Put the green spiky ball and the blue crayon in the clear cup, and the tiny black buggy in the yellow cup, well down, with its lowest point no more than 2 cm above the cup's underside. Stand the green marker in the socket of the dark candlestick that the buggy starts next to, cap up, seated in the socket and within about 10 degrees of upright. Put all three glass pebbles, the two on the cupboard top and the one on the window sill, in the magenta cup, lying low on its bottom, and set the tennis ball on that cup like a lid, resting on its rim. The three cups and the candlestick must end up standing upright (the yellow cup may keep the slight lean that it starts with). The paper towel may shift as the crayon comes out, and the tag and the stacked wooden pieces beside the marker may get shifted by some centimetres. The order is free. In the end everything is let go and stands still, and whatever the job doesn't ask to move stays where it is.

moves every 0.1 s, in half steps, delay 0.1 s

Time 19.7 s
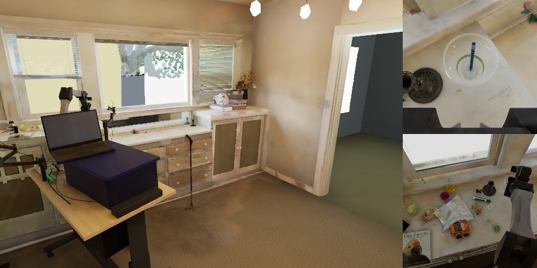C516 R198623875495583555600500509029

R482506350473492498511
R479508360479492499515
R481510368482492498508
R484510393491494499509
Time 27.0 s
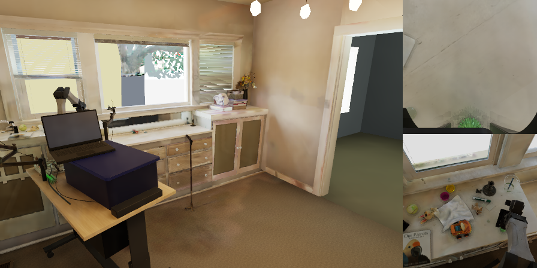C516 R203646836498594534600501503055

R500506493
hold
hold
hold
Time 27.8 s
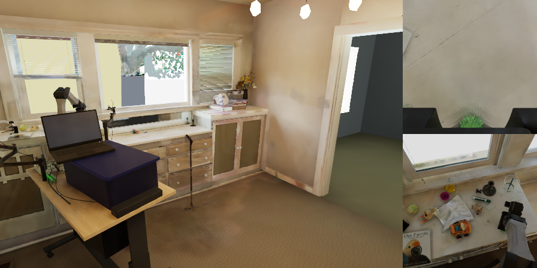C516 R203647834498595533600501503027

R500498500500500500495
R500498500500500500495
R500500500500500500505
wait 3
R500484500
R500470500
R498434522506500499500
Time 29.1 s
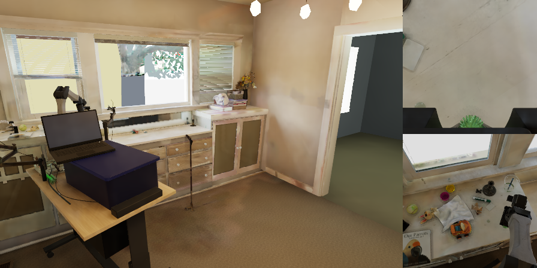C516 R203635841498594535600501503027

R482410647526496500500
R480418643524494499500
R482414647526496500500
R481416644526496500500
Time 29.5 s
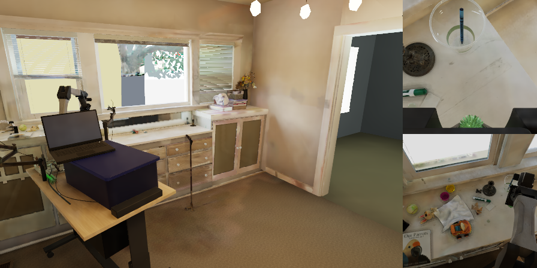C516 R202620866497587549600500506027

R481424641526496500500
R482458620519496500500
R483486603514496500500
R486510569507498500500
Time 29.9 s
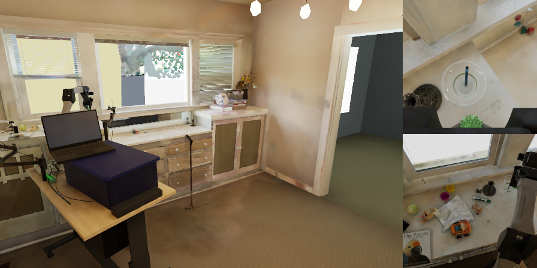C516 R200609889497580560600499507027

R486516545
R486508522
R487496513
R489490507
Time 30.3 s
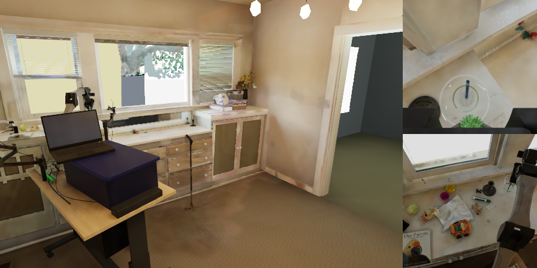C516 R200613896497580560600499507027

R490490505
R490490505
R490490505
R491494504
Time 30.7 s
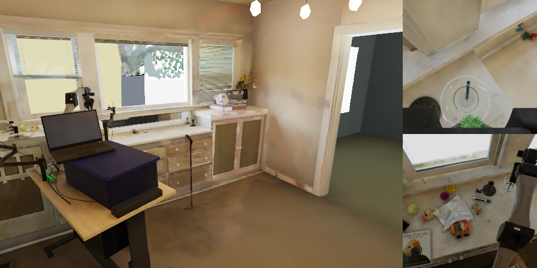C516 R200612896497579561600499507027

R493500503
hold
hold
hold
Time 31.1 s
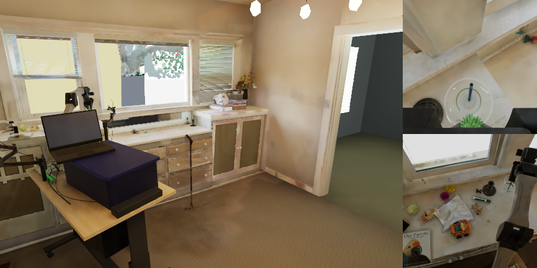C516 R198611897496578562600499508027

hold
hold
hold
hold
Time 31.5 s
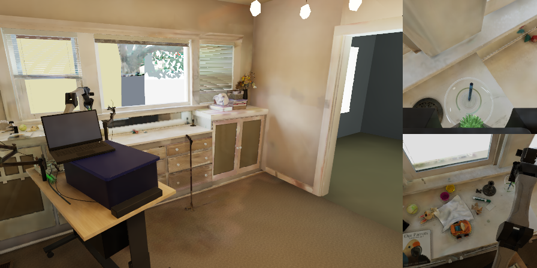C516 R198612897496579562600499508027

hold
R499502513504498500500
R499504528507498500500
R498516553514498500500
R496528568519498500500
R497546550510498499500
R496556526497498498500
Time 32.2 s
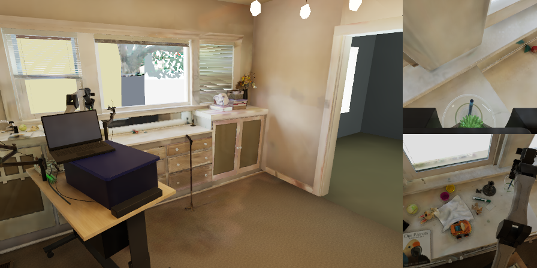C516 R198614905496573568600498508027

R497556508491498499500
R497556505494498499500
R497544501
R496536491
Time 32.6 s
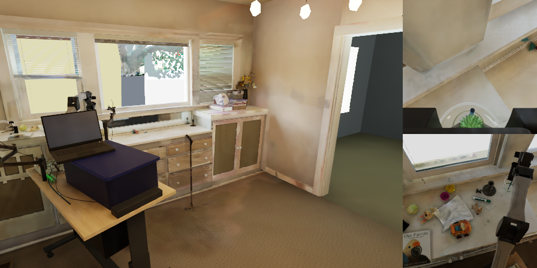C516 R198626908496575566600498508027

R497492489
R497470493
R498474492
R499470494
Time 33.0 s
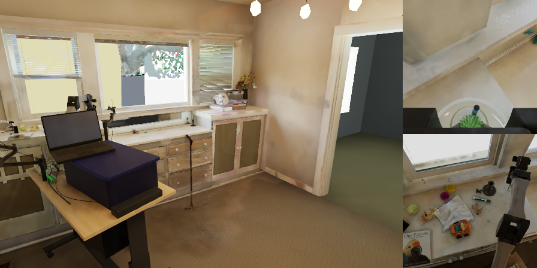C516 R198631908496577564600498508027

R499470494
R499468494
R499470494
R498470499
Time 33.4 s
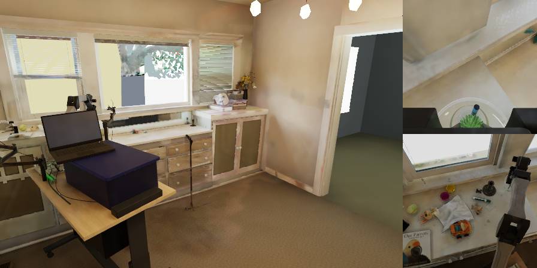C516 R198631907496577564600499508027

R499474502
R499482502
R499492502
hold
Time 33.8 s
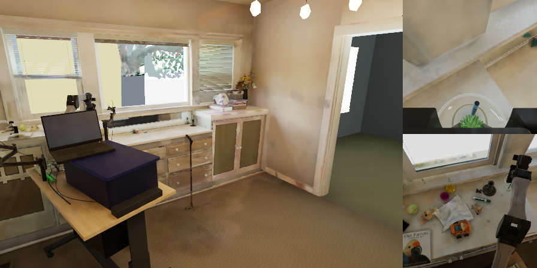C516 R198627907496575566600498508027

R501506498
R501506498
R500506500
hold
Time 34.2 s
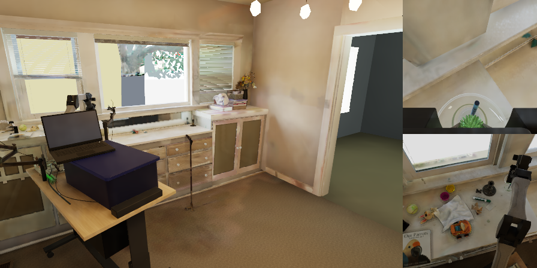C516 R198627907496575566600498509027

hold
hold
R500502500499500502515
R500502500499500502515
R499500502500500500509
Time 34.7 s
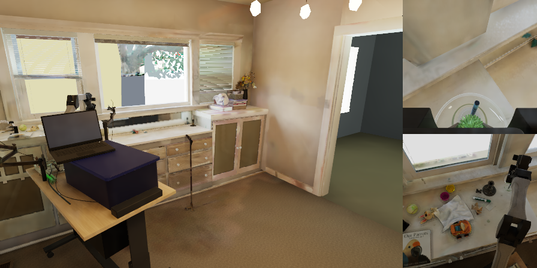C516 R198627907496575565600498509038

R501500503
R501500503
R501504503
R500510500
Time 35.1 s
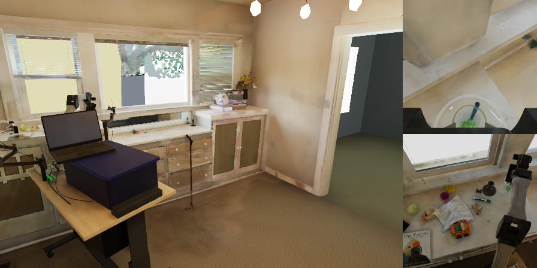C516 R198626907496575566600498509041

R500496500
R500482500
R500446507509500501500
R500430512516500501500
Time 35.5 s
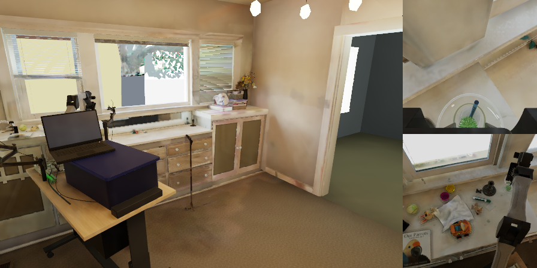C516 R198621907496574567600498509041

R497418501516504501500
R491394495521506501500
R461432452500524504500
R432470408478542510500
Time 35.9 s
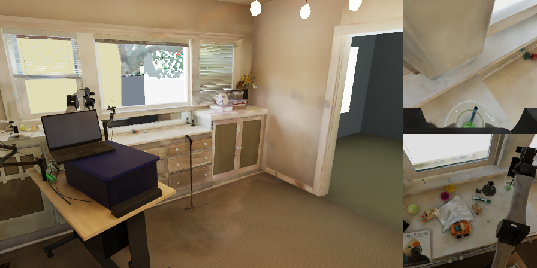C516 R197611907496570571600497508041

R409504380463558515500
R404532377459566517500
R419554384456572515500
R432562390455574512500
